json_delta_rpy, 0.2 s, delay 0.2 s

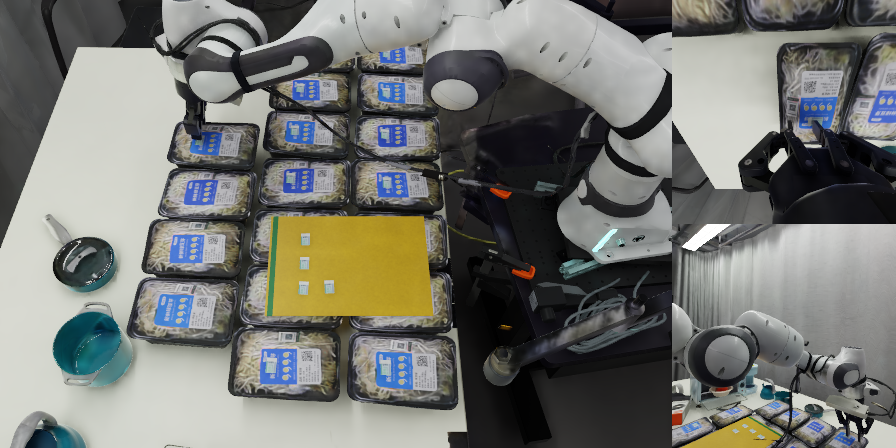R 809 -177 94, 13 -1 -99, 1 100 -1, 41. Camera 485 667 1036, 2 -54 -84, -100 -4 0

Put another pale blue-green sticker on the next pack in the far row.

{"arm": {"position": {"x": -27.8, "y": 32.2, "z": 3.7}, "rotation": {"roll": 0.0, "pitch": 1.1, "yaw": -0.3}}}
